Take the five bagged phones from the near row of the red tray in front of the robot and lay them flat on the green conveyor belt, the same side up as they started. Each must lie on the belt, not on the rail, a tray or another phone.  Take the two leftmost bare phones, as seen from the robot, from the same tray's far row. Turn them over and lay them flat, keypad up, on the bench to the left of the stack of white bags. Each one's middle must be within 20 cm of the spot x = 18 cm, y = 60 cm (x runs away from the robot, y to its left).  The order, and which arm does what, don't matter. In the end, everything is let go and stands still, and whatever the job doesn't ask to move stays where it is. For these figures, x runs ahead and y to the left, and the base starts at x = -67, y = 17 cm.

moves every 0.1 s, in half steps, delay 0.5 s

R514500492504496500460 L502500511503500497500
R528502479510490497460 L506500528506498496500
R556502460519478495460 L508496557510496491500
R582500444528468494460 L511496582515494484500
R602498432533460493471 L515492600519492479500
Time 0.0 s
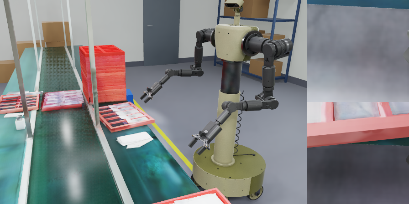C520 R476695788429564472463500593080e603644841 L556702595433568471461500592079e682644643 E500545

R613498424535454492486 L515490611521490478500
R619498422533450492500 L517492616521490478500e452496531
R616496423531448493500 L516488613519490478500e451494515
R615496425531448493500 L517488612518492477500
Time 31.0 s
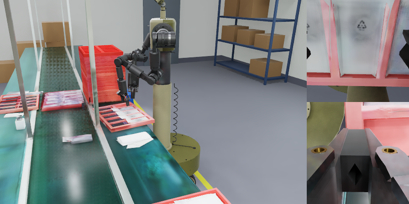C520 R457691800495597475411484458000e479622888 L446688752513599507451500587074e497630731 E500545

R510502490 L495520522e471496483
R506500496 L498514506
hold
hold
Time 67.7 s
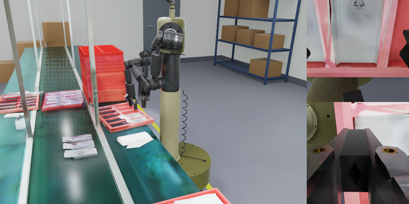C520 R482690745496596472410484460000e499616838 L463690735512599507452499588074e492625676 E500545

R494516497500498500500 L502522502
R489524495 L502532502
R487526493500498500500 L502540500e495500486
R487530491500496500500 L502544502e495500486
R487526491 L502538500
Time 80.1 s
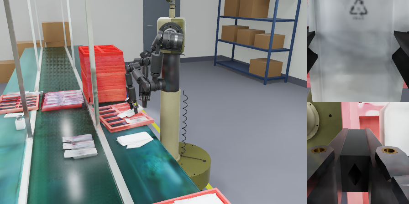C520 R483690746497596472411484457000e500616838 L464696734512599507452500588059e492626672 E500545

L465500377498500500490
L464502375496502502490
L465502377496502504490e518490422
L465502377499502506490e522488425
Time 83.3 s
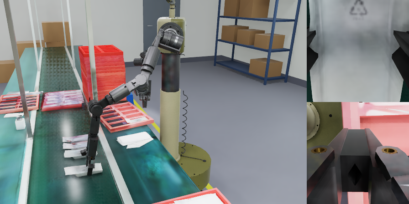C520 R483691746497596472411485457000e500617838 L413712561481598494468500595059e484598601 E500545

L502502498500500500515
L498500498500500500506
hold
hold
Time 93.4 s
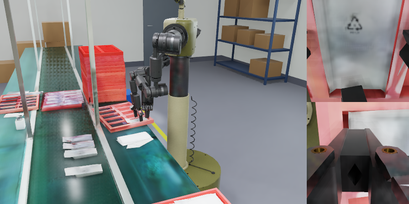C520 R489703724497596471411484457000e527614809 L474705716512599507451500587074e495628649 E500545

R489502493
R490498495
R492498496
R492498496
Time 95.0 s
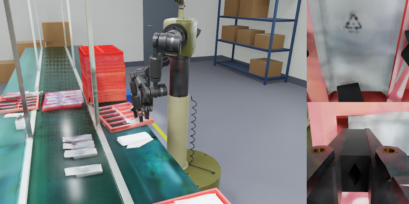C520 R488704723499596472411486457000e526612806 L474707716512599507451500587076e494628648 E500545

R496486499
R496486499
R495488497
R493488498
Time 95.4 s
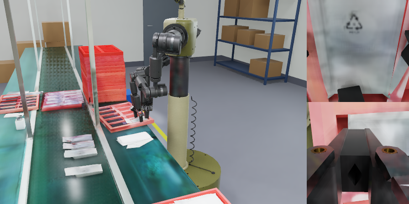C520 R488703723499596472411487457000e526612807 L474707716512599507451500587076e494628648 E500545

R493486498
R493486498
R493486498
R493486498
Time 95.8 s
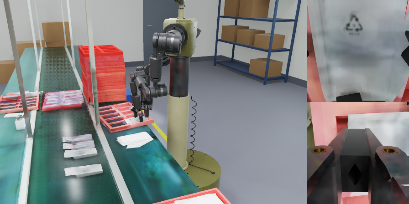C520 R488701723499596472411487457000e525612807 L474707716512599507451500587076e494628648 E500545

R493488498
R492488496
R492486496
R492486496 L500494500500498500492
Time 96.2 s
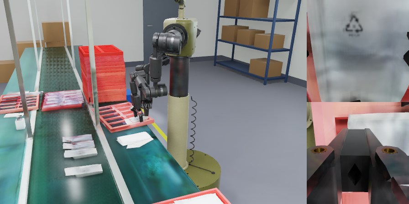C520 R487698723499596472411487457000e524611807 L474707716512599507451500587076e494628648 E500545

R492486496 L498488501500498500492
R493492498 L500488500500500500488
R496498499 L500490500500500500494
L500492500500500500493
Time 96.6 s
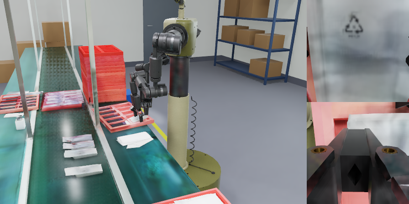C520 R487696723499596472411487457000e524610807 L474707716512599507451500587076e494628648 E500545

L502492499500500500495
L501494497500500500491
L501496497500500500494
L501496497499500498486
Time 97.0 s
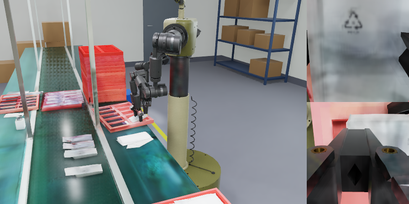C520 R486694722498596472411486457000e523610807 L473705716512599507451499587065e494628648 E500545

L501496497499500498491
L502498499500500500491
L502500499500500500491
hold
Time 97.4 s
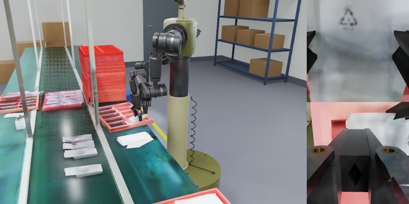C520 R485693721498596471411485457000e523610807 L473704716511599507451499587059e493628648 E500545

hold
R515496508
R530494516
R542496520 L500496500
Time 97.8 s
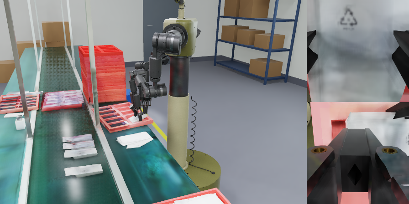C520 R485693721498596471411485457000e523610807 L473704716512599507450500587058e493628648 E500545

R545494524 L500492500
R533496519 L503482501
R523498512 L503474501
R512498505 L500470500
R504500501 L499468498
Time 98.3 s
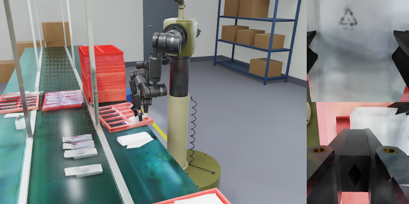C520 R487692723496596471411484457000e524611810 L473704716512599507451500587058e493628648 E500545

L484458467
L466450439
L450474409
L440494389
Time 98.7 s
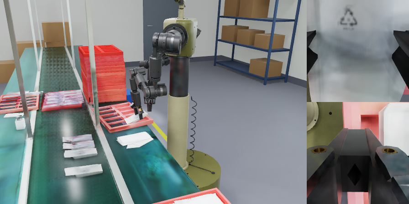C520 R493691727496596471411484457000e526613815 L474700716512599507451500587058e493628648 E500545

L437500379
L437500379499500503490
L434500378496502508490
L438502381496502508490e503488422
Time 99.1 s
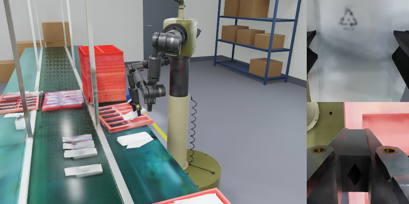C520 R493691727496596471411484457000e527613815 L470691707513599507451500587058e490628643 E500545

L438506381496504508490e508486424
L438510381497504509490
L438512381497504511490
L438514381495504510490
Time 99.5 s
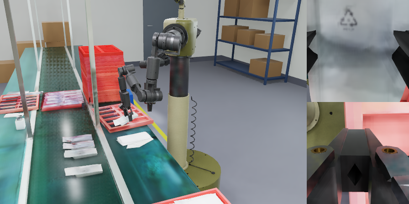C520 R493691727496596471411484457000e527614815 L456690682511599506452500588058e486627624 E500545

L436512377495504510490
L437512379495506512490
L438514381495506512490e518476450
L437512379495506510490e516478457
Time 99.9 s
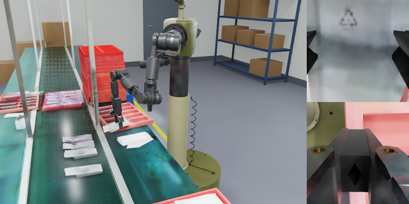C520 R493691727496596471411484457000e527614815 L442692656505600504456499590058e487623607 E500545

L438512381495504510490
L438512381495504512490
L438512383495504510490
L441512384495504510490
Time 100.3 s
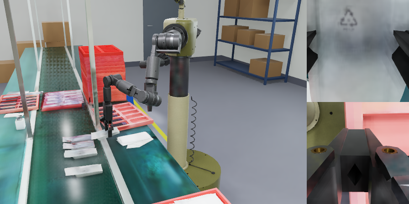C520 R493691727496596471411484457000e527614815 L428694631496600501461498592058e489616591 E500545

L450526407495504510490
L460540425496502508490
L477548461497502505490
L491552486
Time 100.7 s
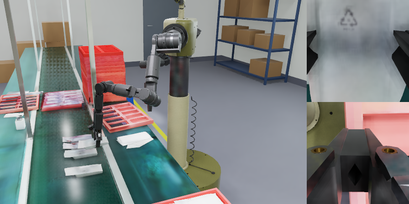C520 R493691727496596471411484457000e527614815 L415698605488599497465498594058e491610582 E500545

L497540499
L496522501
L498510501
hold
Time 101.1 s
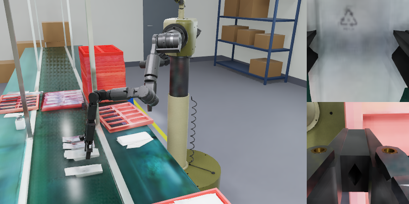C520 R493691727496596471411484457000e527614815 L406705585483598494468500595058e489607579 E500545

hold
hold
L497498499501502502518
L497498499501502502518
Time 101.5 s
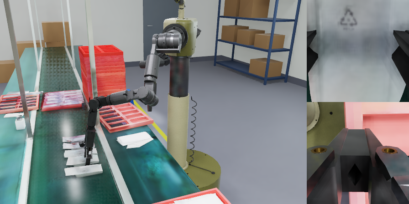C520 R493691727496596471411484457000e526614815 L405712584482598494467500595058e489609581 E500545

L502500499500500500516
L500500500500500500506
hold
hold
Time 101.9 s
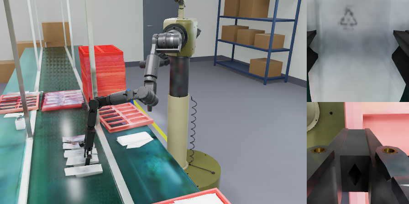C520 R493691727496596471411484457000e526614815 L405712584482598494468500595059e489609581 E500545

hold
R495500506500506500540 L501484502
R491498511501512497540 L501470502
R482494522503528491540 L507446521
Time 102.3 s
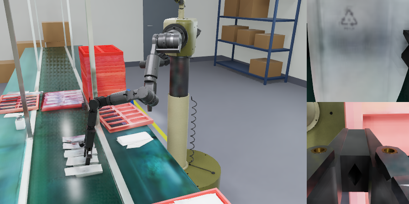C520 R493691727496596471411484457000e526614815 L405712584481598494468500595074e489608581 E500545

R472492530505544488540 L514424539
R466492538507552487530 L527440573501512497500
R461490544506558486520 L539460605503522497500
R459490544506562486507 L546476620505528496500
R459490544507562487500 L544488620505534496500
R459492544507560489500 L544492622505538496500e498522528
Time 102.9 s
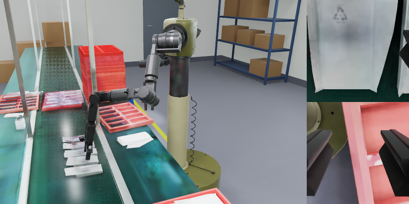C520 R491690730497596473405489472046e526614815 L406703588481598495469499595074e490608579 E500545

R459496544507560489500 L542490623507540496500e493524531
R459498544507562489500 L542488623508544498500
R459498544508562491500 L542488623508546500500
R459500544506562494500 L542490623511548501500
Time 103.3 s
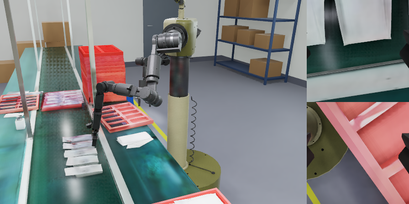C520 R483688739496598480402500518070e526613814 L414695610483598500485497599074e492609580 E500545

R460504546506562494500 L542488623513550502500
R460506546506562494500 L542488623512550505491
R459506544507562496500 L541488625513552507491
R461508542506560498500 L542488623514552506483
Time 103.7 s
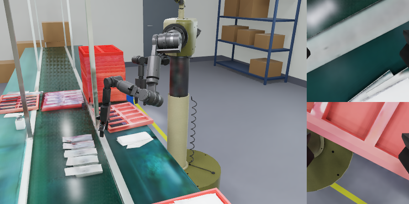C520 R474688749497599487422506562070e524612811 L424693638487599510518492598074e490613585 E500545

R462510541506558498500 L544488622515550508483
R469508535506550498500e480480498 L552490620514548510483e495520544
R473504527504540499500e480480502 L560492618514548512489
R481502519503524501500 L569496613517548514500
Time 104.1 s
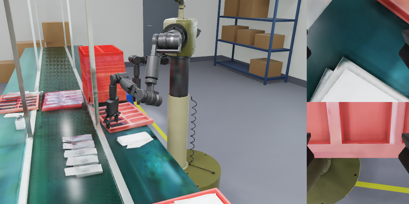C520 R466689759497600494461505592070e522610808 L433691664491597523554485583070e486615591 E500545

R489502512503514501500 L574498609517546514500
R495500506500508500500 L577498606515542514500
L579498605515540514500
L579498605515536514500
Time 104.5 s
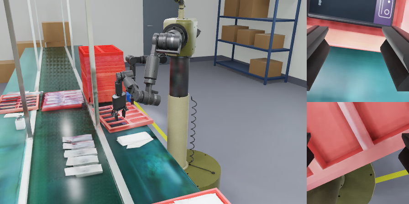C520 R459691767498600500503500600070e519607806 L444689691496593536582483554044e483619600 E500545

Re492492509 L579500605515532514500e553536569
Re490490509 L574502609513530515500e563536583
L571504614512526511500
L561506615509518508500
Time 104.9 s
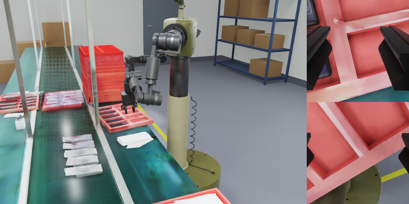C520 R457691769498600501512500599070e518606806 L460688716501588548597488520042e485623609 E500545

L550510614506510506500e557512604
L538510597503506503500e569508600
L534506582
L519502555
